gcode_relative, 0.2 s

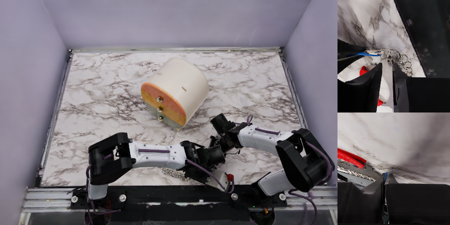R 132 -106 15, -8 44 -90, -43 -83 -36, 4. L 88 -71 34, -4 -33 -94, -89 45 -12, 18. Camera -164 38 965, 49 0 -87, -1 -100 0

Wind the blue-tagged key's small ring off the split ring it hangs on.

T1 G91 G1 X0.0 Y0.0 Z0.0 A0.0 B0.0 C0.0 S0.0
T2 G91 G1 X0.5 Y-0.1 Z-0.7 A0.3 B0.4 C-0.1 S18.3
